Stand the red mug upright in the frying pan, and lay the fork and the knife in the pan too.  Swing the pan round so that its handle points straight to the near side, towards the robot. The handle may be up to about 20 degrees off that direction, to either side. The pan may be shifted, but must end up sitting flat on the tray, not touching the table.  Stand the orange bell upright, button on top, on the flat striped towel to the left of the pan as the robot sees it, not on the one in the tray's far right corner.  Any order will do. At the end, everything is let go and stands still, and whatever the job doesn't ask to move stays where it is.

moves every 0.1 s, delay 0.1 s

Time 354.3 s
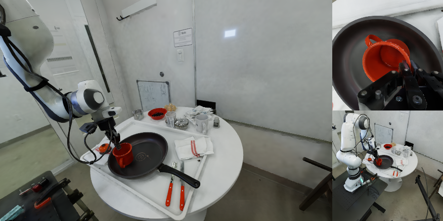C526 R427603374516597484425522562007e402445317

R510515508
R509511507
R508509507
R508508506
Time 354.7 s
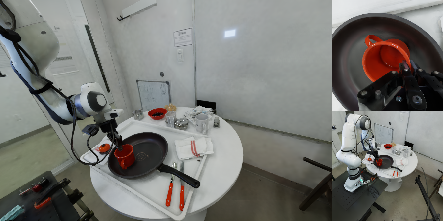C526 R428605374516597484425522562007e403447319

R508508506
R506508505
R504507504
R502505502
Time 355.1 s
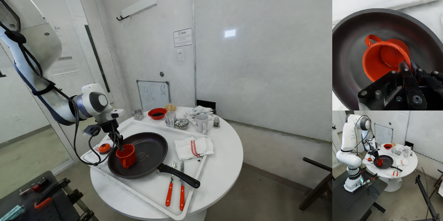C526 R430606375517597484426523563007e404448320

R501502501
hold
hold
R499501498
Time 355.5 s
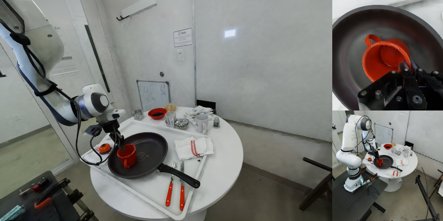C526 R430606376518597485426523563007e404449321

R499501498499500500531
R499501498499500500531
R499501499499500500530
R499499499500500500520
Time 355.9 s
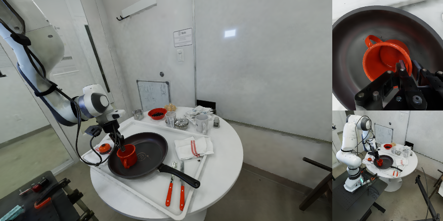C526 R430607375517597484426524563028e404449321

R500498501500500500510
R500497501
R500497501
R500497500
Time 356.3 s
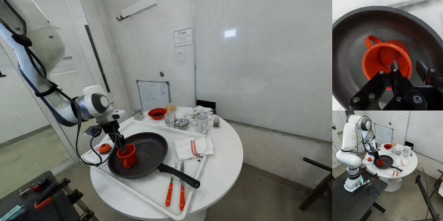C526 R430607376517597484426524563039e404449321

R500498499
R500498499
R500498499
R500498499
R499498499
R499498499
R497485501
R495472503
R492455504499496501500
R490442503498491502500
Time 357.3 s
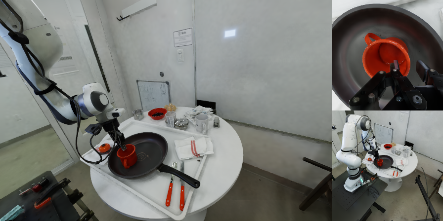C526 R430604378518597485426523563039e403447320

R502444492498480505500
R515452480497471507500
R537470464496465508505
R553486453495462509505
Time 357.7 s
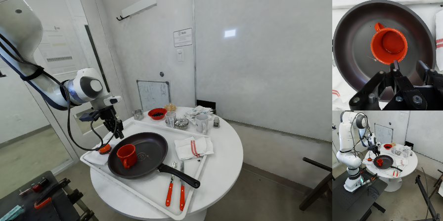C526 R433587378517598488412521542039e400440309

R560497450494461509507
R561502453495460510500
R560504458495460509505
R560504461495459508500
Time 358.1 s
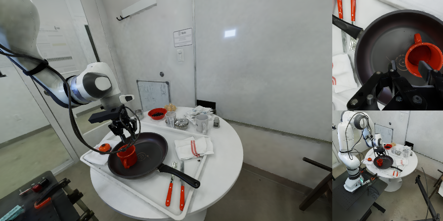C526 R453586363514598486401514503047e403438302

R561505463494459507500
R564505466494459506500
R568507467493458505500
R571509466492458504500
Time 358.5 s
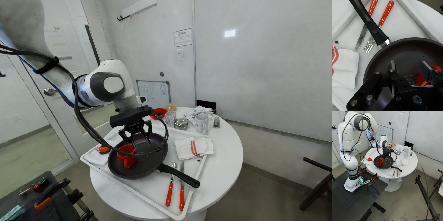C526 R470585350514598484408507462049e409439298

R567516468492459503507
R563522470492460502507
R547532481494471502505
R533541490497482501500
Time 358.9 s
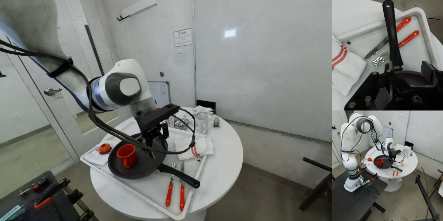C526 R488587339518596481428500430056e416442297

R519535500500491501500
R511526504501495501500
R508516506501496500500
R508508505501497500500
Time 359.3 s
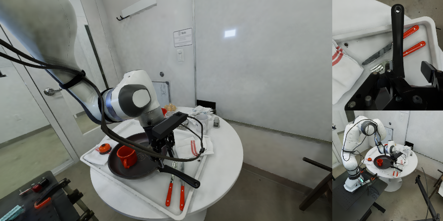C526 R491594338518596480432498426055e422446298

R507506505502497499500
R506506504
R505506503
R503506501
